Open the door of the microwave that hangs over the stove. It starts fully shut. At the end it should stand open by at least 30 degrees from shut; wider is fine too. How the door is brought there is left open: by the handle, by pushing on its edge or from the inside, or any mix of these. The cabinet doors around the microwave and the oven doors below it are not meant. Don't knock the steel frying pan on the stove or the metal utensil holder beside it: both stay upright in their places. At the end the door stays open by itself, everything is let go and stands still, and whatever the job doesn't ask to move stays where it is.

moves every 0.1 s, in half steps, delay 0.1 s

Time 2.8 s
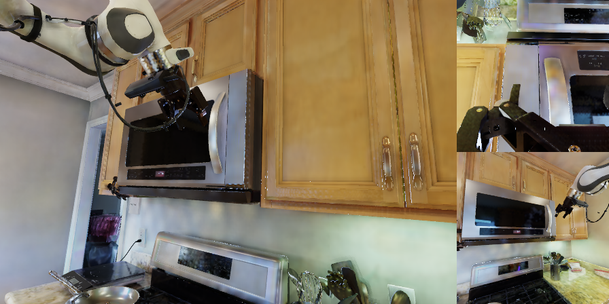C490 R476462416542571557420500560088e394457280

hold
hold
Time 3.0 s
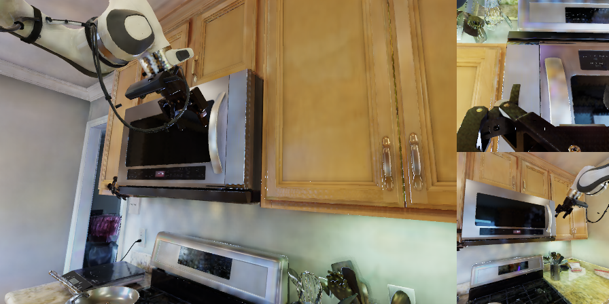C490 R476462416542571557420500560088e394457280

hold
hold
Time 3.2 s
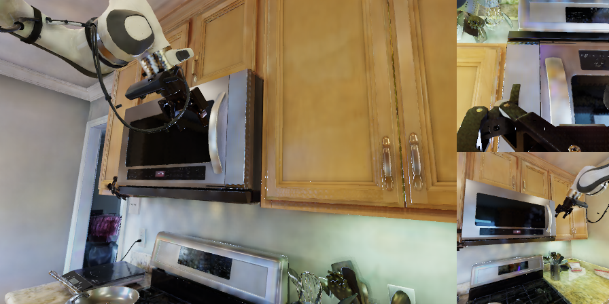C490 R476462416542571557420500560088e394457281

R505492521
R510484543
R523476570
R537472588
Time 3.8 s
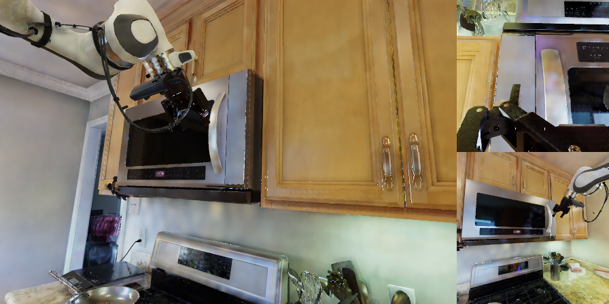C490 R478460424543570557420500560088e398455287

R538482566
R533482555
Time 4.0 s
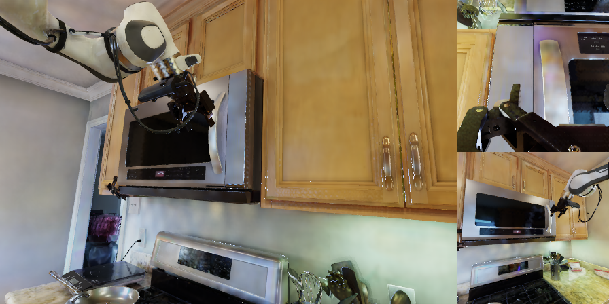C490 R481459429543570557420500560088e401455292

R530482548
R528486543
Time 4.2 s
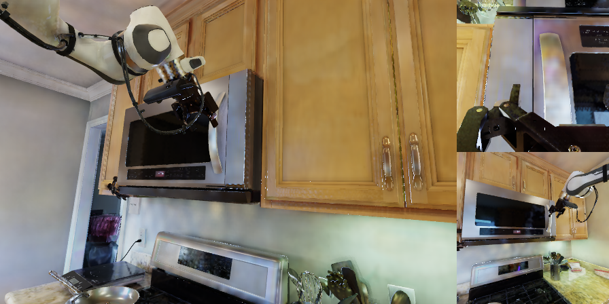C490 R483458432543570558420500560088e403455295

R521490538
R520492532
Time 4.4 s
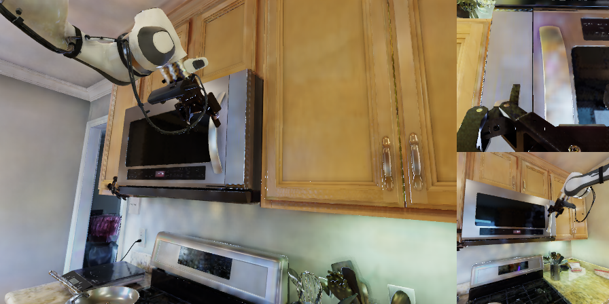C490 R485458434543569558420500560088e404455297

R517494529
R514494525
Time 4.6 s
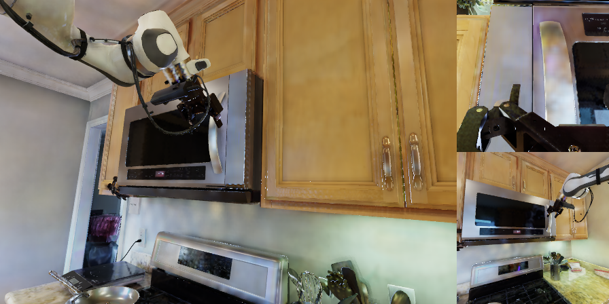C490 R486457436543569558420500560088e405455299

R515496523
R513498522
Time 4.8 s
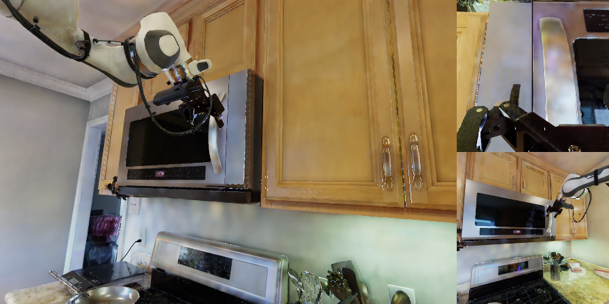C490 R487457438543569558420499560088e406455300

R510498516495502502460
R505500512495502502460
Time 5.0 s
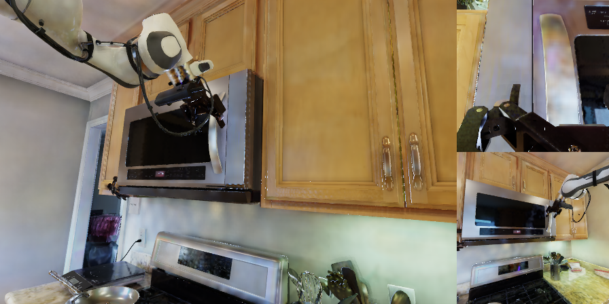C490 R488457439543569558420500560085e407455302

R503500508494502504460
R502500505494500504460
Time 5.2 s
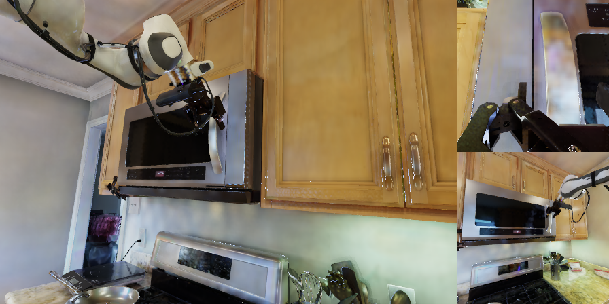C490 R488457439544569558420500560067e407455302

R501500503496500504460
R501500503496500503460
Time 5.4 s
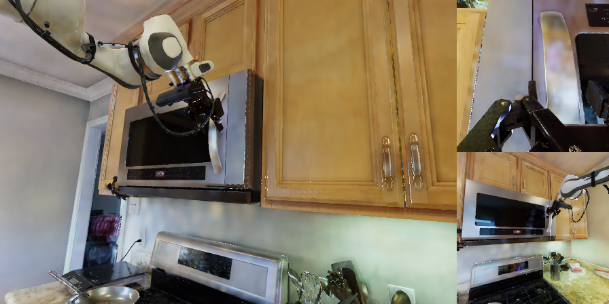C490 R488457439543569557420500561049e407455303

R500500504496500503460
R500500504496500503460
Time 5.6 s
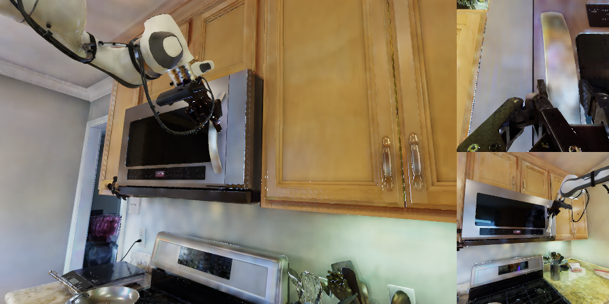C490 R488457439543570557421500561033e408455303

R499500506499500502467
R499500506500498500467
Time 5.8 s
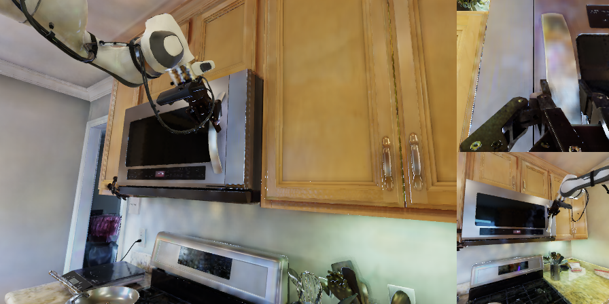C490 R488457439543571556421500561033e408455304

R499500506500498500467
R499500506
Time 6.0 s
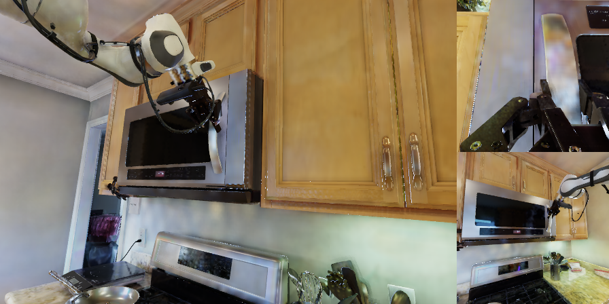C490 R488457439543571556421500561033e408455304

R499500506
R499500506
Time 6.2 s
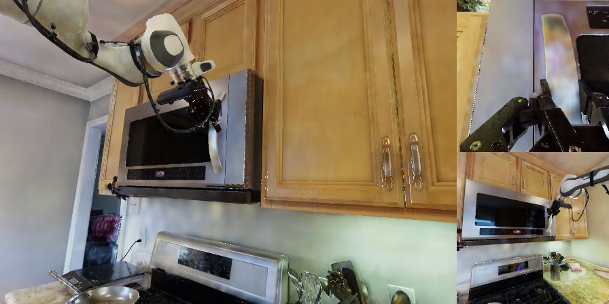C490 R488457439543571555421500561033e408455304

R499500506
R499500506
R499500506
R499500506
R499500506
R499500506
R499500506
R499500506
R499500506
R489500495503500499490
R480500486503504499490
R466500470503508499490
R449500454503512499490
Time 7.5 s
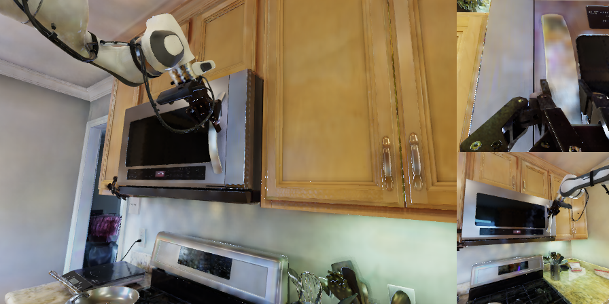C490 R488457439543571555421500561033e408455304

R428500435503516499490
R404502414502518501490
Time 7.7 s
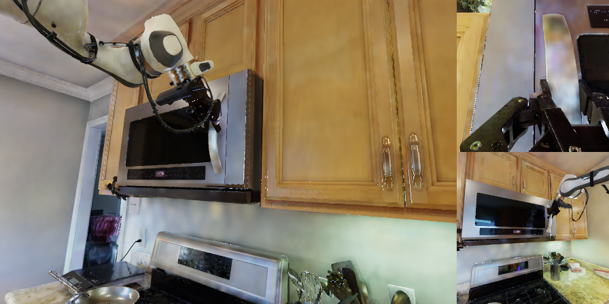C490 R488457438546571554423501564033e407455303

R403502413501514503490
R387502403501516503490
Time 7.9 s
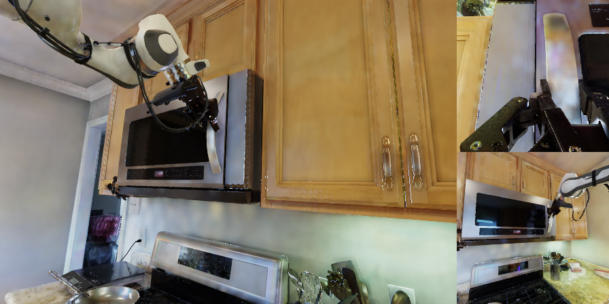C490 R484457434548571551426501567033e404455299

R389500409502516501490
R393500415504516497490
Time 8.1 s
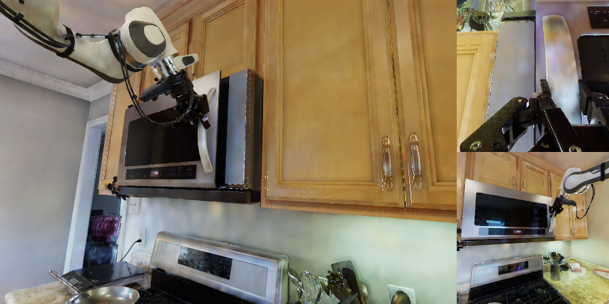C490 R477457428549572549429501571033e400455294

R419500439504510497490
R419500444504510497490
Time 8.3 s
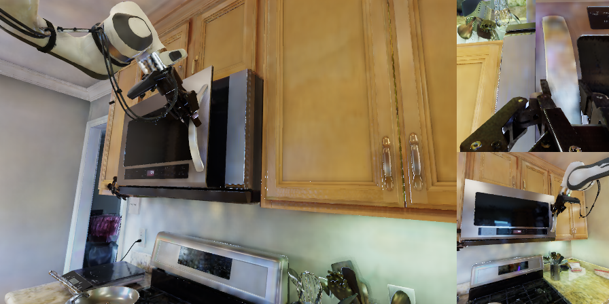C490 R471457423551572546433501574033e396455290

R416500445504510496490
R409500441504512496490
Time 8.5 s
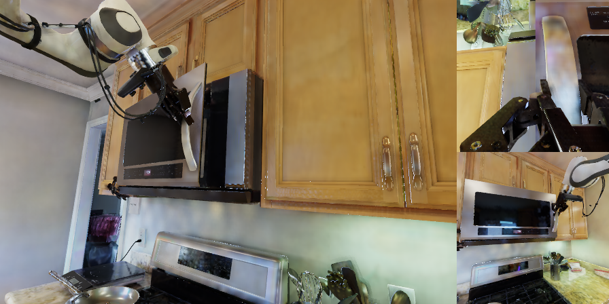C490 R467457420552573545435500576033e393456286

R400500436504514496490
R395500436504514496490
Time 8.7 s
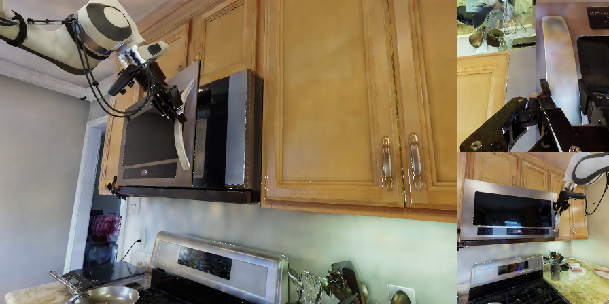C490 R462457416554573542438500579033e390457283

R394500438504514496490
R421498456504508496490
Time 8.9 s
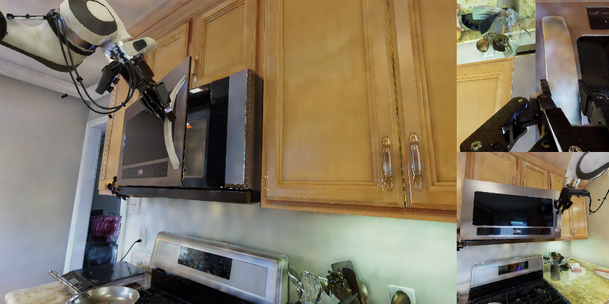C490 R455457411556573540442500582033e386458280

R421498461504508496490
R420498462504510496490
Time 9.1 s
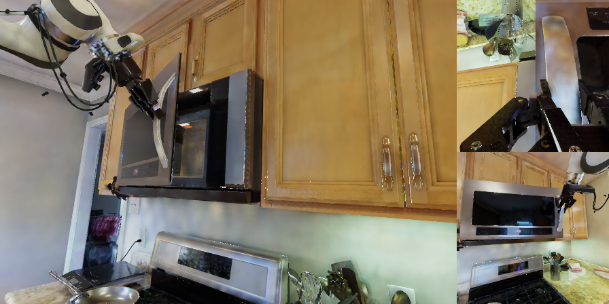C490 R449457408558572538445500583033e384460277

R411498458504512496490
R429498467504508496490
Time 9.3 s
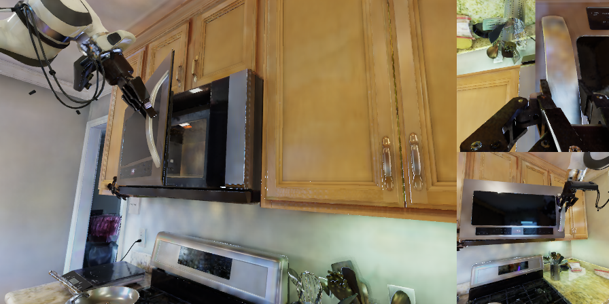C490 R444457405559573536448500585033e381461276

R426498470504510496490
R423498470504510496490
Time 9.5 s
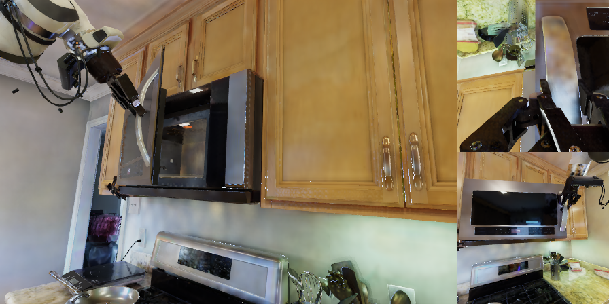C490 R439457403560572534451500587033e379462274

R414498466503512495490
R432498475502508496490
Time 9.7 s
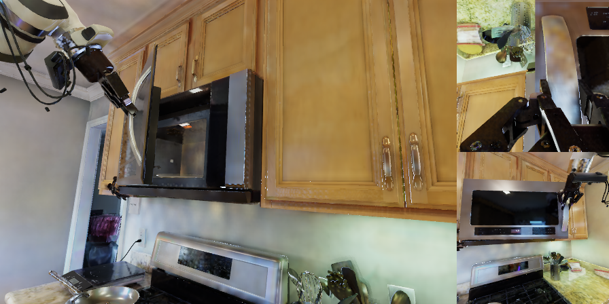C490 R433457400562572532454500589033e377463273

R428498475502510496490
R425498476502510496490
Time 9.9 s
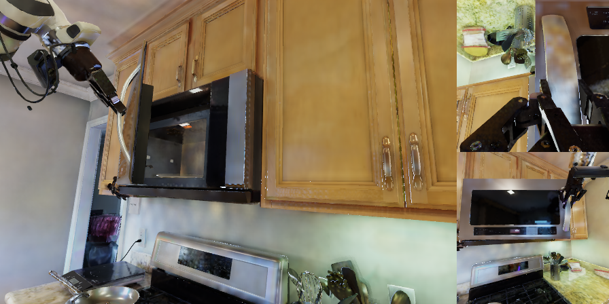C490 R428457398563572530457501590033e375464272

R415498473503512499490
R406498473503514499490
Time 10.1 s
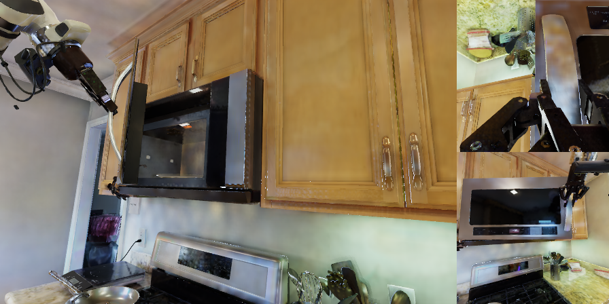C490 R422457396564571528460501592033e373465272

R402498473503516499490
R399498474503516499490
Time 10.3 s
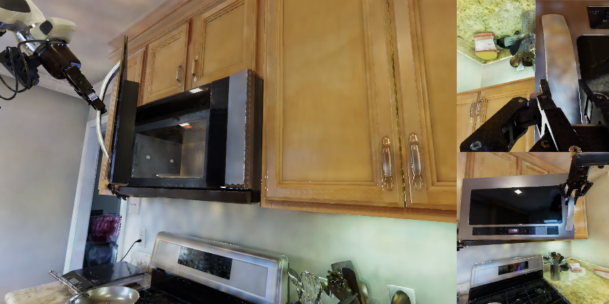C490 R415457394566571525464501593033e371466272

R430498483503510499490
R436498486502510501490
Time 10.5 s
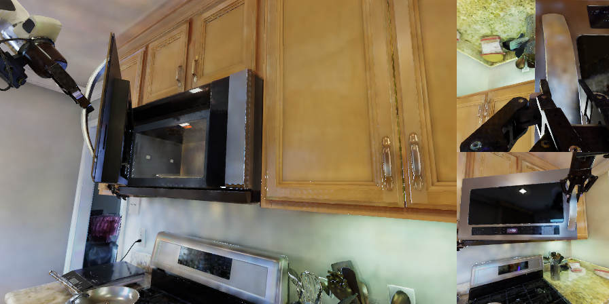C490 R408457392567570522468501595033e369467273

R441498488502508501490
R441498488501510503490
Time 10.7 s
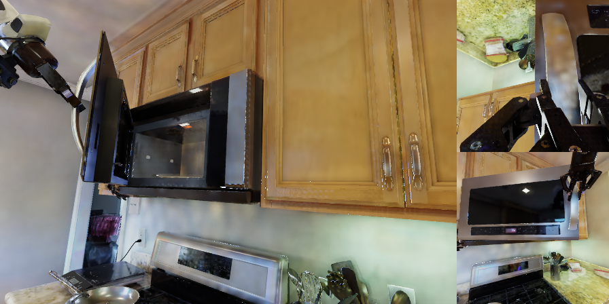C490 R404457391568570521470501595033e368467274

R451498491501508503490
R456498494501506503490
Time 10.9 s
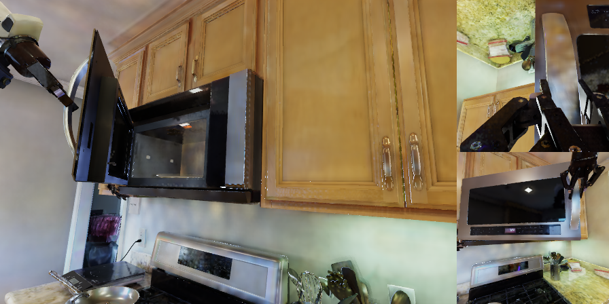C490 R400457390569570519473501596033e367467275

R462498495501506503490
R467498495
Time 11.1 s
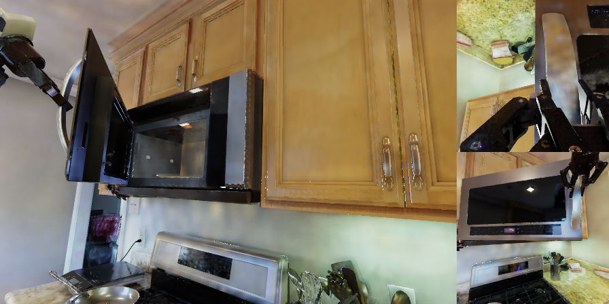C490 R397457390569570518474501597033e366468276

R470498496
R475498496501504503490
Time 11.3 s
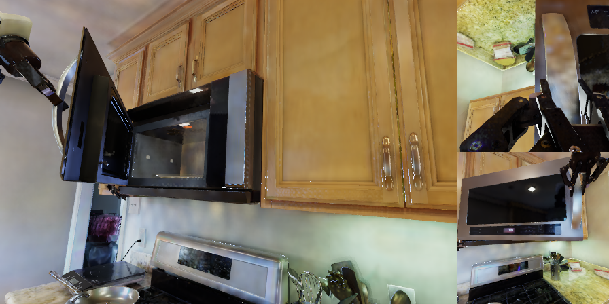C490 R395457390569570517475501597033e365468277

R481498497
R481498497
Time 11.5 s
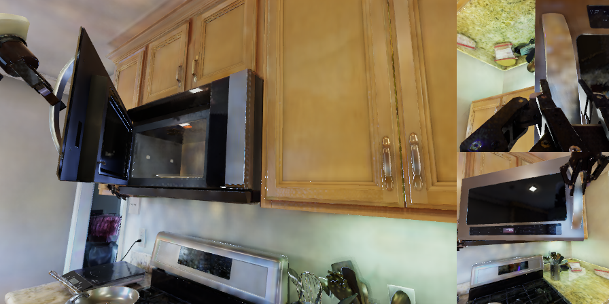C490 R394457389569570516476501597033e365468278

R481498497
R479498498502502501490
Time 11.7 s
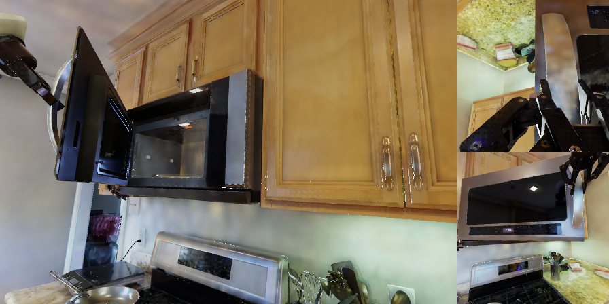C490 R393457389569570516477501597033e365468278

R481498497
R486498497
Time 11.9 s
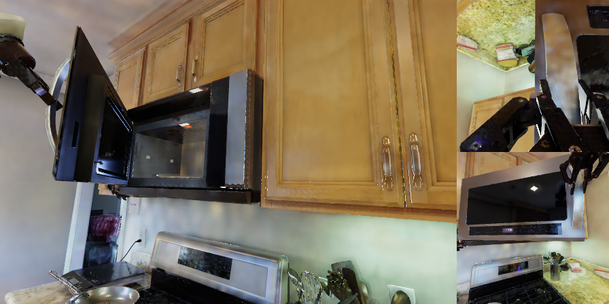C490 R392457389569570516477501597033e364468278

R491498500
R494498499
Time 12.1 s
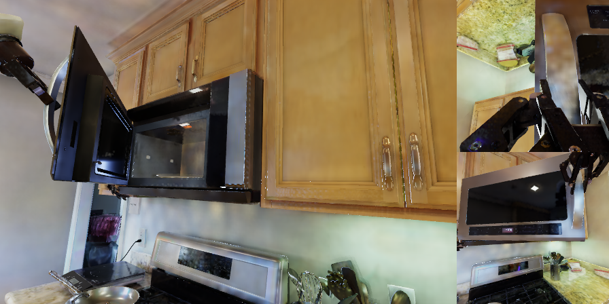C490 R391457389569570515478501597033e364468279

R494498499
R496498500
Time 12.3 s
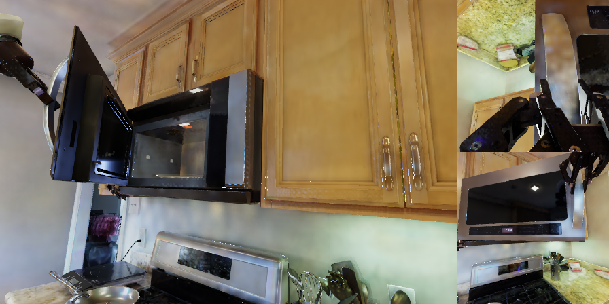C490 R391457389569571515478501597033e364468279

R496498500
hold
